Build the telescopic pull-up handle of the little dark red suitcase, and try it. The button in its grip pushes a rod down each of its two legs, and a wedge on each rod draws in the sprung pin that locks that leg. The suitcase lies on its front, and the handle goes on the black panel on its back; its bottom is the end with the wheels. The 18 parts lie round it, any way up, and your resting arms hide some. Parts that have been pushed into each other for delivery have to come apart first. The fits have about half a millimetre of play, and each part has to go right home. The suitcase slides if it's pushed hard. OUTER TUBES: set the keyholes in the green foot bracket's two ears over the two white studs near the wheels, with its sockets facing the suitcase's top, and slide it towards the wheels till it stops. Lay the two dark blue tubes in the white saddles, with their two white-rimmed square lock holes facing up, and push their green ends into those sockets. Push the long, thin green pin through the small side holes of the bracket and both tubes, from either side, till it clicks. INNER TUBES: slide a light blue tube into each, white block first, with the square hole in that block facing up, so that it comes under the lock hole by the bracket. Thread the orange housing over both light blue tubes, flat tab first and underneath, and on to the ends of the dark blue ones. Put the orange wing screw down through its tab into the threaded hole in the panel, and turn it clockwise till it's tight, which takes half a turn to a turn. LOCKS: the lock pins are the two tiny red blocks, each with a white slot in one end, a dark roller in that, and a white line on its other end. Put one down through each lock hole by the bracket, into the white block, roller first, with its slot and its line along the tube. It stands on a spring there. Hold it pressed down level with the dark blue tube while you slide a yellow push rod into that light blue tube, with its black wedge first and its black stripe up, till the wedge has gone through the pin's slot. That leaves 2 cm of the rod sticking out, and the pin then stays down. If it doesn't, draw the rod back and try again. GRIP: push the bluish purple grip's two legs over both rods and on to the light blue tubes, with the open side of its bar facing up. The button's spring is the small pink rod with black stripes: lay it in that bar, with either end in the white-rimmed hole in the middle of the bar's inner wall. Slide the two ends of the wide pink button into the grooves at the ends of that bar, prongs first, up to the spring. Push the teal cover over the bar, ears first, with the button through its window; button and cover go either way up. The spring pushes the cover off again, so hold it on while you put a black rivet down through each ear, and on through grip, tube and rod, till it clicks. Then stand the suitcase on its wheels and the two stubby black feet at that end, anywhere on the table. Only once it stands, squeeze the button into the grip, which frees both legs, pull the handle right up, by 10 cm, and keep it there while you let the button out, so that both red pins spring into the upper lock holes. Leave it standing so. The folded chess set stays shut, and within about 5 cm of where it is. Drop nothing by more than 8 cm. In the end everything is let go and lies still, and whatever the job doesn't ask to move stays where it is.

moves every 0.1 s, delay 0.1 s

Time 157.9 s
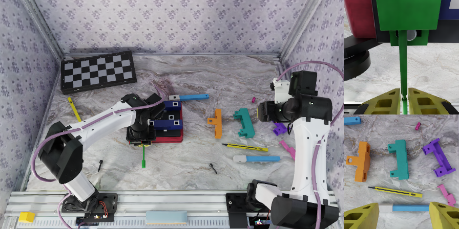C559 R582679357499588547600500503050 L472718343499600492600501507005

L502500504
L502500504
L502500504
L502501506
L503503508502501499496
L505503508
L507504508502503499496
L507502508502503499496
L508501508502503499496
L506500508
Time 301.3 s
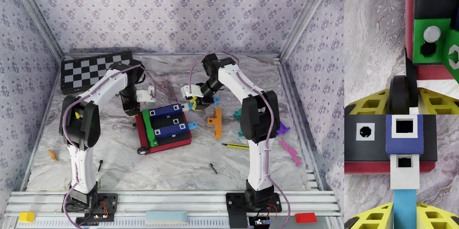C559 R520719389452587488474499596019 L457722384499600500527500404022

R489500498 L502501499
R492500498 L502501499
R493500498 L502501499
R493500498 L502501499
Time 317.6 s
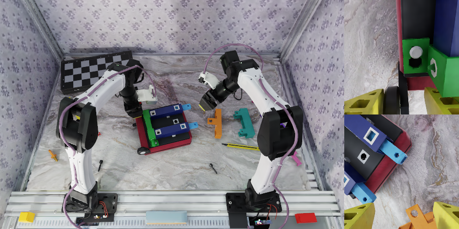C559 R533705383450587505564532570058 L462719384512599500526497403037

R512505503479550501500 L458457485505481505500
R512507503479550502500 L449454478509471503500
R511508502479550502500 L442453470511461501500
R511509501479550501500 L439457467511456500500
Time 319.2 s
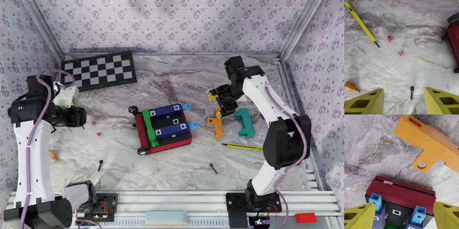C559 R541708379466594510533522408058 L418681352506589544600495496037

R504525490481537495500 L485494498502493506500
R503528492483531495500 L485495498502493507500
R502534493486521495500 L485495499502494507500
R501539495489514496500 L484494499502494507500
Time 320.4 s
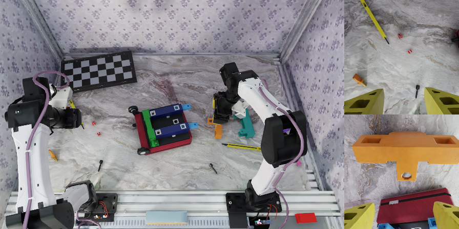C559 R542717376473596504493502400058 L414680351498589545600500504037

R500504501 L500497504
L501497503
L501499503
hold
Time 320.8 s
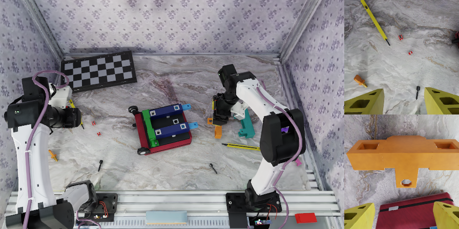C559 R542719377474597503492501400058 L414679351498589546600500504037

hold
hold
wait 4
R498510498
R497521497499500500500
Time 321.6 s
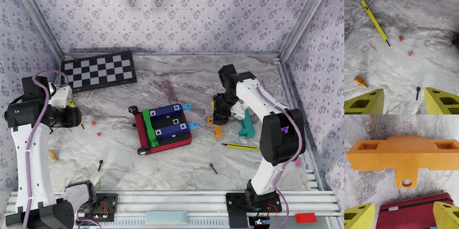C559 R542719377474597503492501400058 L414679352498589546600500504037

R496526497
R496525500
R496520504
R496517505
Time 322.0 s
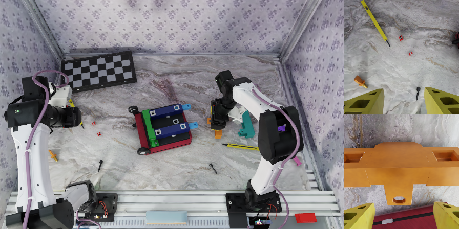C559 R541726375475597500492498400058 L414679352498589546600500504037

R497512505
R498507504
R499502503
hold
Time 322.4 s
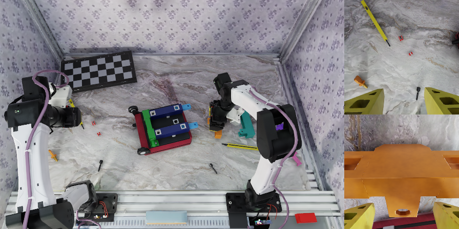C559 R540730376474597502492500400058 L414679352498589546600500504037

hold
hold
R500500499500500501460
R500500500500500501460
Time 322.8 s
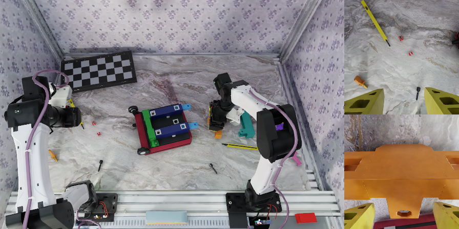C559 R540730376474597502492500400049 L414679352498589546600500504037

R500499500500500501476
R500499500500500501488
R500499500500500500489
R500499500500500500489
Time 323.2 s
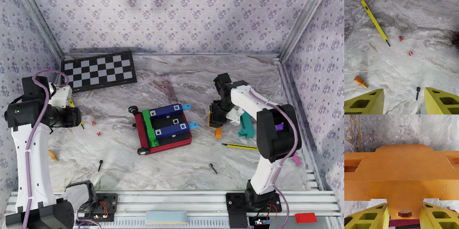C559 R540730376474597502492500400028 L414679352498589546600500504037

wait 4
R500484501502498500490 L515497503502498491507
R499469501503497500490 L531494507504497483507
R496461505512489500490 L553490513504494470500
R492455509521481500490 L568485517504492460500
R488454511531473498490 L577482519499491453500
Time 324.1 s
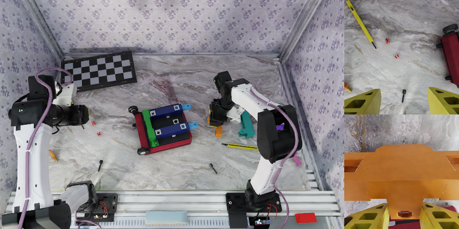C559 R540726376474597504495503400028 L423678354510587548599486505044

R485456514537468497490 L580479521495491449500
R482460515540466495490 L582478521489492448500
R480460519543465495490 L583474521485493448500
R476455519545465495490 L583472519480496451500
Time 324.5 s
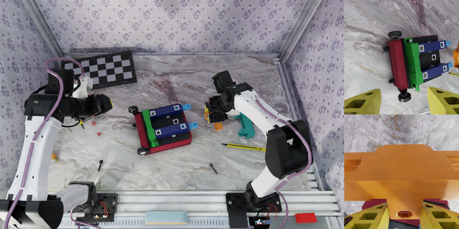C559 R534716376471592525528533410028 L449676361547577543580442516044

R474448519548465495490 L581470518476498452500
R470442517549466495490 L574469516475501458500
R468439514551466495490 L568470513474503462500
R465437509551467496490 L557473510477504470500
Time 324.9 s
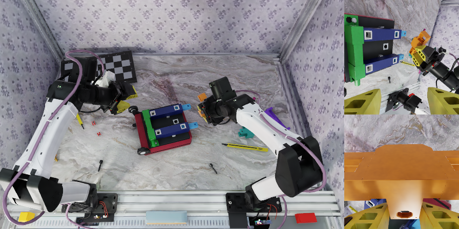C559 R528708376463583542553556436028 L469672366572563530555423532044

R463435505552467497490 L550477506480504475500
R460433499553468498490 L539485503487503483500
R457430495554468500490 L531491501492503488500
R457432489553469502490 L520492500496502492500
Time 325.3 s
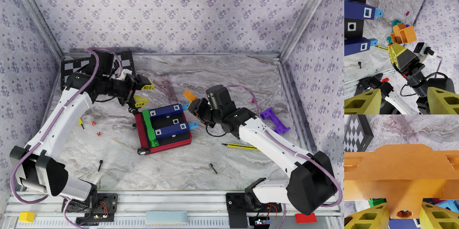C559 R516698370447564555571569488028 L484669370584551517539420546044

R457432486551470504490 L511495500498501495500
R461437485546473506490 L506497499498501496500
R463439484542475507490 L505499498498502497500
R469444486536480509490 L505500497498502497500
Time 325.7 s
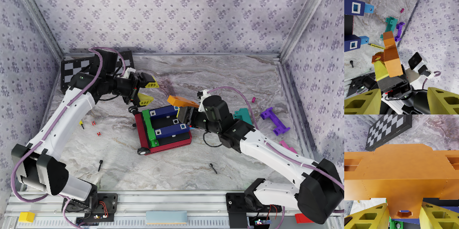C559 R506692365433549556571566526028 L486668370585549518537419546044

R474447488531483510490 L504500496497502498500
R482451493525488510490 L504501497498502498500
R488453498520492510490 L502502497498502499500
R492456500517495510490 L501502498
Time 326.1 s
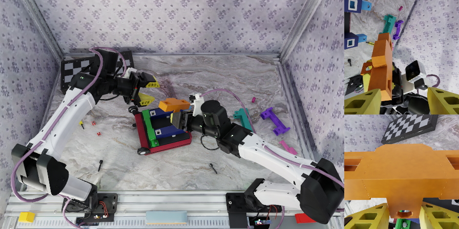C559 R501689361425540553565560546028 L487667370587547516536419546044

R493458499515496510490 L501503499
R493459500515496510490 L500502499
R494460499514496510490 L500502499
R494463500513497509490 L499502499
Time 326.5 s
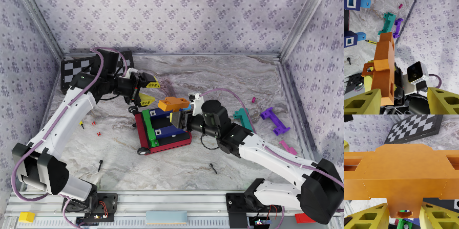C559 R500686361423536553563560550028 L487667370587547516536419546044

R495472501510498507490 L499502500
R496481502507499505490
R497489502504500503490
R498493502
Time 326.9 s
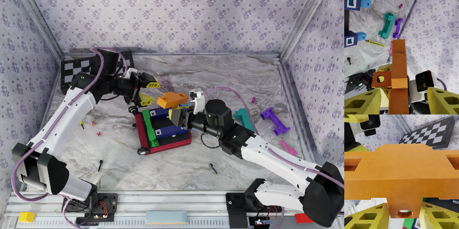C559 R499680361421528554559559556028 L487667370587547515536419546044

R499497501
R500498501
hold
hold
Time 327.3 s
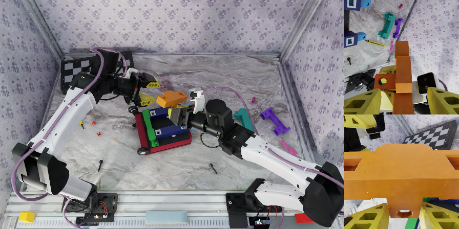C559 R499679361420526554558558557028 L487667370587547515536419546044

hold
L510504500
L521508500500499500500
L525510502
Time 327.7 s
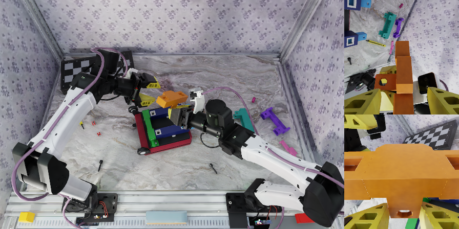C559 R498679361420526554558558557028 L489669368587548513537420547044

L523507507502497499500
L517503514504495499500
L516501515505494499500
L511499513504495499500
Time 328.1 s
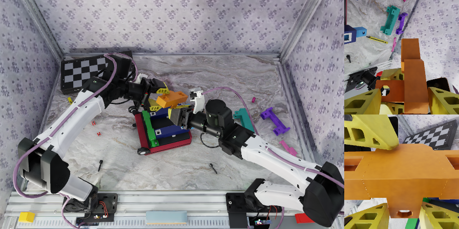C559 R498679361420526554558558557028 L496673368587548512538420547044

L507497512504495499500
L502495511503495499500
L501496510503496499500
R501502500 L501496509503496499500
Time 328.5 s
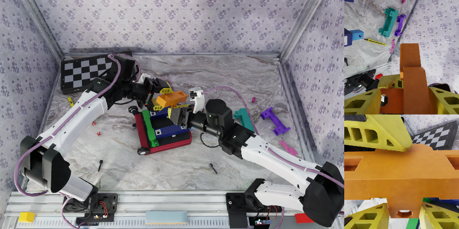C559 R498678361420526554557558557028 L497673369587548513537420547044

R501502500 L501496508503496499500
R500502500 L501496507502497500500
L501497504
L501497502
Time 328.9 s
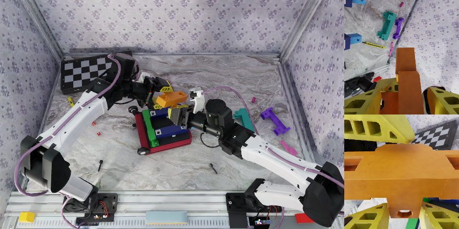C559 R498679361420526554558558557028 L497673370587547516536419547044

L501497501
L501497501
L501497500
L501497500
L501496500
L500496501
L500496501
L500497500
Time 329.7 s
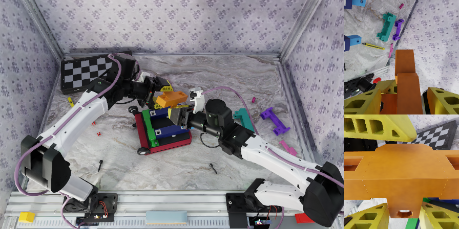C559 R498679361420526554558558557028 L498673371587547516536419546044

hold
hold
hold
L499500499500500500465
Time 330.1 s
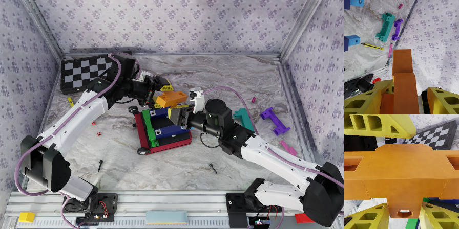C559 R498679361420526554558558557028 L498672371587547517535419546044

L499499499500500500465
L499500499500500500482
L500499499500500499488
L500499499500500499488
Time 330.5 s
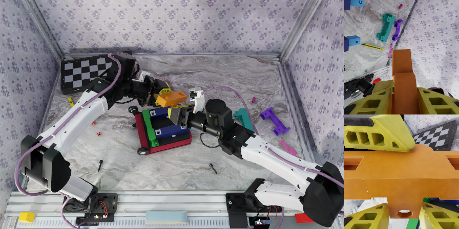C559 R498678361420526554558559556028 L498673371586547517536419546022

L500499499500500500488
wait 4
R501501500500499500522
R501501500500499500522
R500501500500499500515
hold
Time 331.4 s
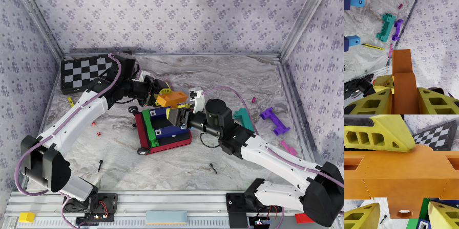C559 R498678361420526554558559557048 L498673371586547517536419546022

hold
L500500499500500499490
L500500499500500500490
L500500499500500500490
R508498495
R517496490
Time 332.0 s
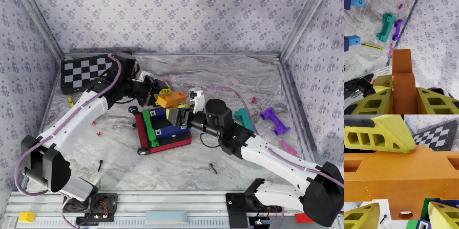C559 R498678361420526554557559557048 L498673371586547517536419546020

R525494485
R528498481
R523507482496500497500
R518516485494500495500
